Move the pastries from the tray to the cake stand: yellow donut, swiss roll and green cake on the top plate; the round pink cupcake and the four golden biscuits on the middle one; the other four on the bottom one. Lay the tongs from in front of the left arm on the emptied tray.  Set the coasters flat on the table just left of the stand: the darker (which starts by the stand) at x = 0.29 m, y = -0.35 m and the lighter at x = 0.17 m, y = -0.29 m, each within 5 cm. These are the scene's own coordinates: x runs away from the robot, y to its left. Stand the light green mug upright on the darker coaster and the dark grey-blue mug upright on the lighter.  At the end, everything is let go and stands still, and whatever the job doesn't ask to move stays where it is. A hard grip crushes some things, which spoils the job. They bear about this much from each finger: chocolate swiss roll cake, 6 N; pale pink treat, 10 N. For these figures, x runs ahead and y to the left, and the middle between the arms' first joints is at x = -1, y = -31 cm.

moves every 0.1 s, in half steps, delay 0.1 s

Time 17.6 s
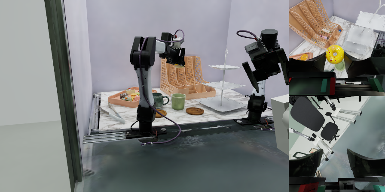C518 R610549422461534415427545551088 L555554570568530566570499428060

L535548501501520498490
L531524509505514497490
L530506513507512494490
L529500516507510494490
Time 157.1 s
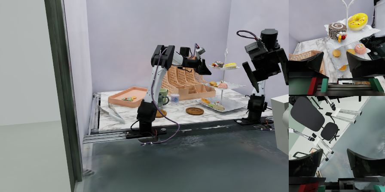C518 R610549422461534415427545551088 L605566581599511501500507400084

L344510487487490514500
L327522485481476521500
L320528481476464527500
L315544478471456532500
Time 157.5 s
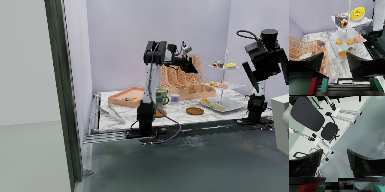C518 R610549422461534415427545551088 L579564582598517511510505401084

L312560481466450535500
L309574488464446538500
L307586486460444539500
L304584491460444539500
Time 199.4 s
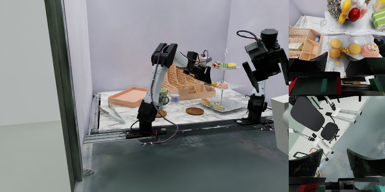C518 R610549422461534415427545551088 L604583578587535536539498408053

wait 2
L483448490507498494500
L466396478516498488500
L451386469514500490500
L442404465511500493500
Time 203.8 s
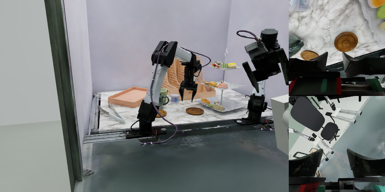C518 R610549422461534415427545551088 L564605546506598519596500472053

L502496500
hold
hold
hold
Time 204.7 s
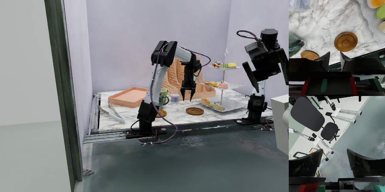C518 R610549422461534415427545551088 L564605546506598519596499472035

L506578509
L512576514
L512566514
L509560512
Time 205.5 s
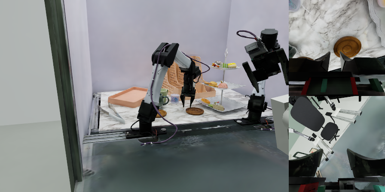C518 R610549422461534415427545551088 L565615546508597521596498472035

L498536499495500505500
L498536499495500505500
L498532499495500505500
L498520499
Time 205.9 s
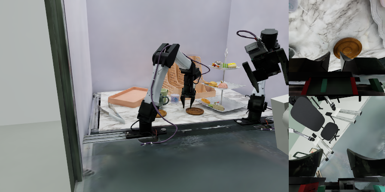C518 R610549422461534415427545551088 L565617547508598521596499472035

L500506500
hold
hold
L500502502500500500465
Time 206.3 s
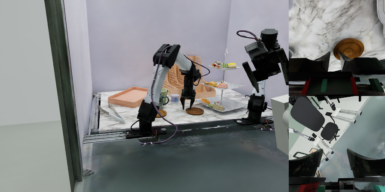C518 R610549422461534415427545551088 L564619546506598519596499472035

L500502502500500500465
L496502501500500502477
L494502500500500502489
L494502500500500502489
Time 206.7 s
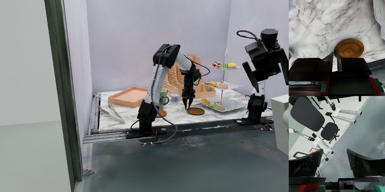C518 R610549422461534415427545551088 L565619547508598519596498472012

L494502500500500502489
L494502500
L494502500
L494502500
L494502500
L496502499
L496502499
L494502500
L494502500
L496502499
L496502499
L496502499
L494502500
L496502499
L504444509509500494490
L516384521519500485490
L506390525512494491490
L501398529505488497490
L491416548503468495490
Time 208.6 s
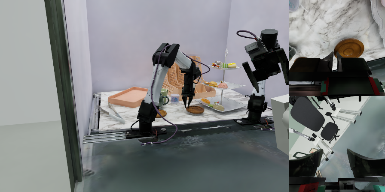C518 R610549422461534415427545551088 L564616547507598520596499472012

L469442557499448496490
L456464564497432495490
L453474569497426495490
L462496553497434497490
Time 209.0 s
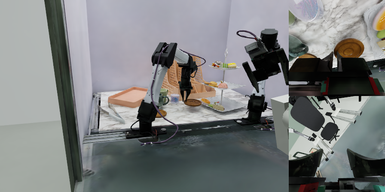C518 R610549422461534415427545551088 L560609556502597522600499493012

L470514536496442499490
L486534518497462497490
L497546511499476496490
L504538507501486496490
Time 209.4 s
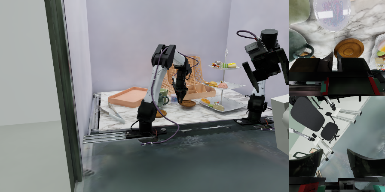C518 R610549422461534415427545551088 L555614561495598519598502517012

L507528511503490495490
L511506518507492494490
L510500514505494495490
L506496509503494495490
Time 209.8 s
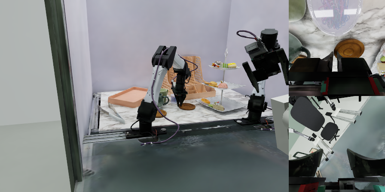C518 R610549422461534415427545551088 L555619561495598519598501520012

L504496507501494496490
L504496507501494496490
L504496507501494496490
L504496507
L503496505
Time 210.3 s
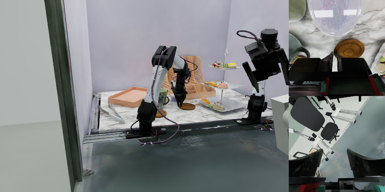C518 R610549422461534415427545551088 L555619561495598519598501522012

L503496505
L505496503
L505496503
L505496503
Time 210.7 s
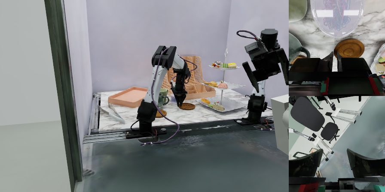C518 R610549422461534415427545551088 L555619561495598519597500523012

L505496503
L505496503
L505496503502502500522
L505496503502502500522
L505496503502502500520
L502496501
L502496500
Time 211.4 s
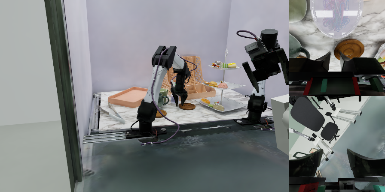C518 R610549422461534415427545551088 L555619562496598520597500523032

L502496500
L502496500
L502496500
L502496500
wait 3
L507436511511500493500
L514376523521500486500
L509346520521502486500
L498330509520504489500
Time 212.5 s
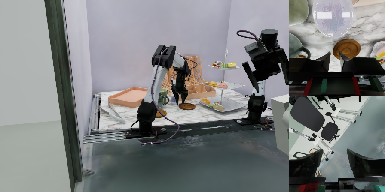C518 R610549422461534415427545551088 L557614564498597523597496523032

L472340505521520495500
L450362504521536501500
L414382534529556507500
L391386566537570509500
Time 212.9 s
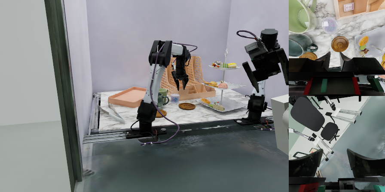C518 R610549422461534415427545551088 L556591568506593536598489513032

L377424601535580510500
L380458623535588510500
L397464623537588507500
L416468616536588505500
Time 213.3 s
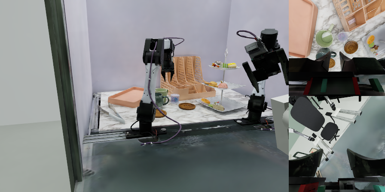C518 R610549422461534415427545551088 L535581582514588546598493483032

L438486590527580501500
L453498569522572499500
L475506541522556499500
L491510521522542497500
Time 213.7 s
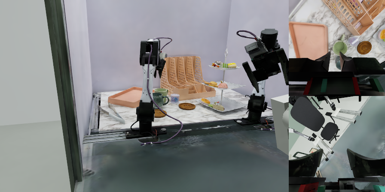C518 R610549422461534415427545551088 L521579597527583549588498453032

L505534513514528497500
L511554510505520495500
L509528510507512494500
L507510513507508494500
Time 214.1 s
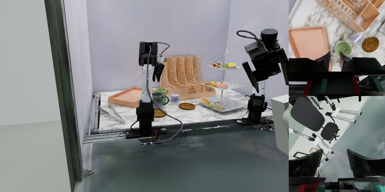C518 R610549422461534415427545551088 L520586598533582546582499443032

L504506507505506495500
L503504503503504495500
L505504503503504495500
L503506503503504495500
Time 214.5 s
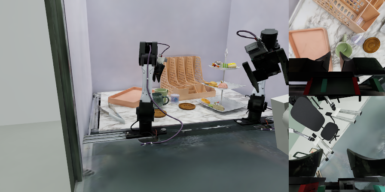C518 R610549422461534415427545551088 L520587599534581547581500441032

L502506501
L501506498
hold
L502494500
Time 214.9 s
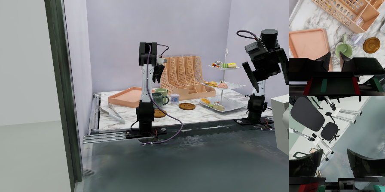C518 R610549422461534415427545551088 L521588599536581547580499440032

L500492500
L500492500
L500492498
L500490498
L500490498
L500490498
L500490498
L500490498
L500490498
L500492498
L500492498
L500492498
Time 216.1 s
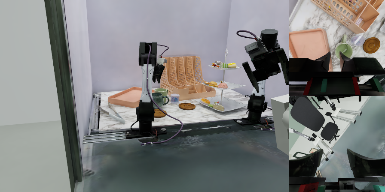C518 R610549422461534415427545551088 L521588599537580547580499440032

L500494498
hold
hold
hold
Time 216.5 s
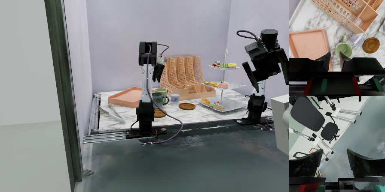C518 R610549422461534415427545551088 L521587599537580548580499440032

hold
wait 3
L497482497508500500500
L496464493516500498500
L495524495508500500500
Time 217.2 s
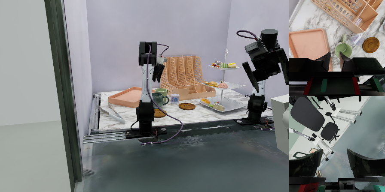C518 R610549422461534415427545551088 L521587599537580548580499440032

L494590501498500500500
L497620511492500502500
L497628513490500500500
L498600515494500501500
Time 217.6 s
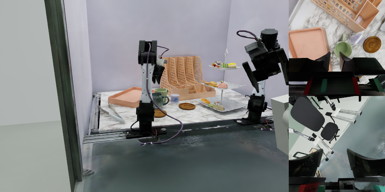C518 R610549422461534415427545551088 L520591597537579549580500440032

L498574515
L497554513
L497548511
L495546505
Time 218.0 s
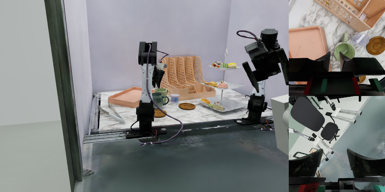C518 R610549422461534415427545551088 L521597598537579549580500440032

L495546503494500501500
L496548501494500501500
L496548501492500502500
L496544499492500502500
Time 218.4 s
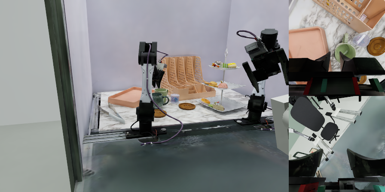C518 R610549422461534415427545551088 L521598598537578550580501440032

L496534499494500501500
L496516499
hold
L501492504
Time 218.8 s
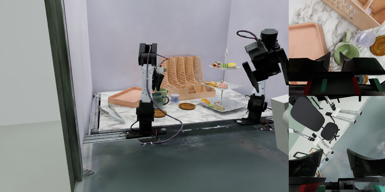C518 R610549422461534415427545551088 L520604598536581547580499440032

L500492502
L500492500
L502492500
L502492500
L502494500
L502494500
L500494500
L500494500
L500494500500500500467
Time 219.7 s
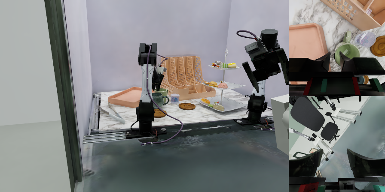C518 R610549422461534415427545551088 L520604598536580547580499440032

L500494500500500500467
L502494500500500500478
L502494500500498498494
L502494500500498498494
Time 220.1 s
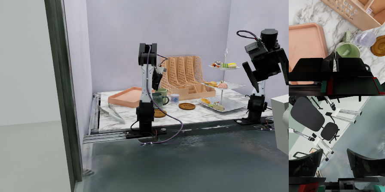C518 R610549422461534415427545551088 L520604598536580547580499440007

L502494500500498498494
L502494500
L502494500
L502494500
L502494500
L502494500
L502494501
L502494501
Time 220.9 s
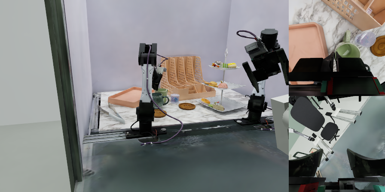C518 R610549422461534415427545551088 L520604598536580547580499440007

L500494502
L501494506
L501494506
L501494506
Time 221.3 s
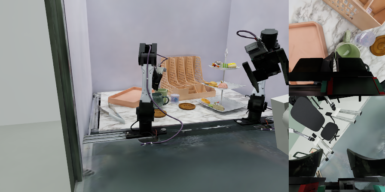C518 R610549422461534415427545551088 L520604597536581546580498441007

L501494506
L501494506
L502478516510502500494
L502460526516502498494
L501422539524502498494
L499390548529502499494
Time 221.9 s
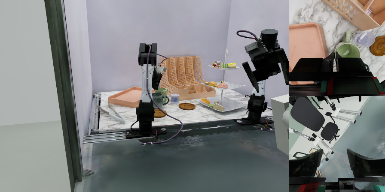C518 R610549422461534415427545551088 L520602598536580547580499441007

L497328530533500498494
L495280505534500498494
L512280466526496496494
L531292435517492496494
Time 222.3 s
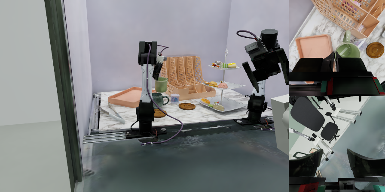C518 R610549422461534415427545551088 L520581605537572559580506441007

L566364409502490493494
L595436394488488493494
L623500389480490493494
L629528396479486491494
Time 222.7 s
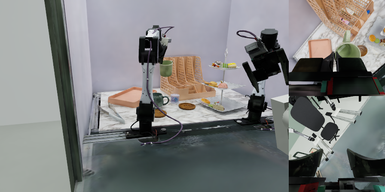C518 R610549422461534415427545551088 L530554593538565565582508444007

L619554408482482492494
L611560423488478493494
L595584450494476493494
L584604475500474492494
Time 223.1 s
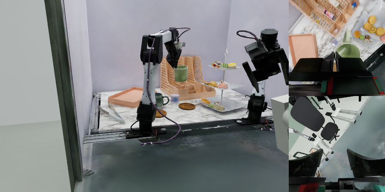C518 R610549422461534415427545551088 L550562575538573557583500445007

L561640505501476496494
L544662526500478500494
L526636537506484499494
L521610542510488498494
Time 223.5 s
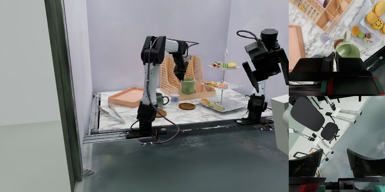C518 R610549422461534415427545551088 L559582569533577554587497451007

L517578535510492498494
L515550529512496497494
L507556513502498501494
L496576493492498508494
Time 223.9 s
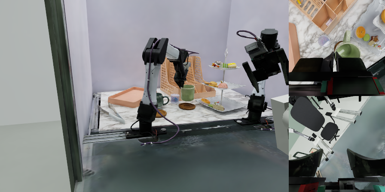C518 R610549422461534415427545551088 L560592572531576556589497454007

L493576487488498511494
L493568489490498511494
L496552493494498508494
L497542495496498507494
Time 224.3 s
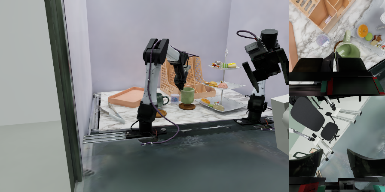C518 R610549422461534415427545551088 L559596571530578554589497455007

L497540495496498507494
L497540495496500507494
L499538494495500505494
L499528496
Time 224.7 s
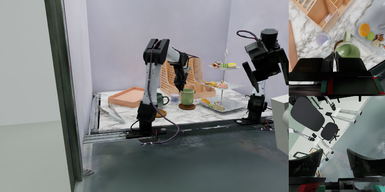C518 R610549422461534415427545551088 L559599571528580553589498455007

L502510501
L504494507
L503496505
L502496501
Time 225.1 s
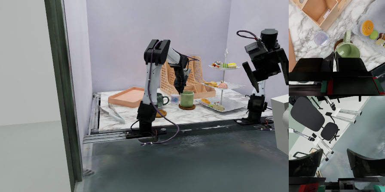C518 R610549422461534415427545551088 L559601570527581552589499455007

hold
hold
L500498500500500500526
L500498500500500500526
L500498500500500500523
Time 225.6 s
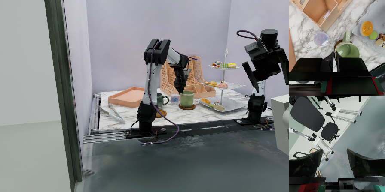C518 R610549422461534415427545551088 L559601571528580553589498455019

L497502495
L494504493
L494504493
L494504493
L494504493
L494504493
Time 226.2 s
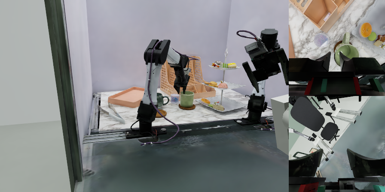C518 R610549422461534415427545551088 L560601571529579554589498455031

L497502495
L497502497
hold
hold
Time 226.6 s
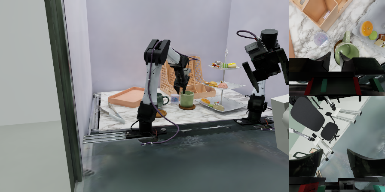C518 R610549422461534415427545551088 L559601571528580553589498455031

hold
L504438507511500493500
L507378513522500488500
L503354505520500489500
L500342500518502489500
L475402465500506502500
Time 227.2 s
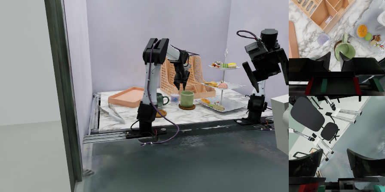C518 R610549422461534415427545551088 L560590571530577556589498455031

L451480428480512517500
L422536387463520532500
L404556363454528540500
L389560344449534544500
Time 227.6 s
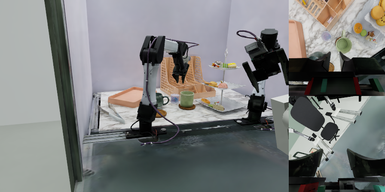C518 R610549422461534415427545551088 L555582564529581552587500452031

L384554333447536544500
L386548341447536542500
L388546347446534540500
L404550369453530534500
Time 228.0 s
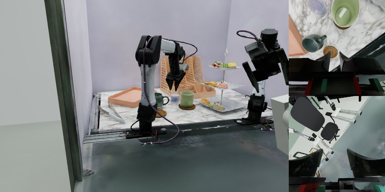C518 R610549422461534415427545551088 L540588542517594529578504438031

L414556385458526529500
L438574418465518523500
L457588445469512518500
L476576471478508512500
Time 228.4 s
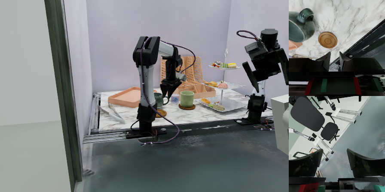C518 R610549422461534415427545551088 L529595527506599510571503429031

L486562487487504505500
L493538498492502502500
L496524499
L495516497
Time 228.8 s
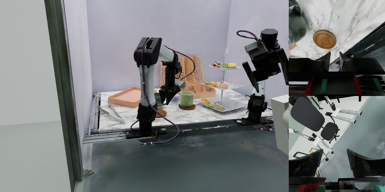C518 R610549422461534415427545551088 L528602525503600505569502428031

L492516494492502502500
L492516492492502502500
L492516492492502502500
L492514492492500502500
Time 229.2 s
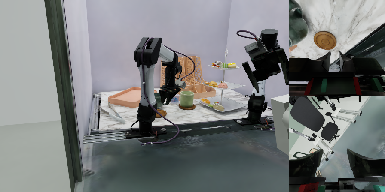C518 R610549422461534415427545551088 L528603526503600505569502427031

L492510494494500501500
L497504495
hold
hold
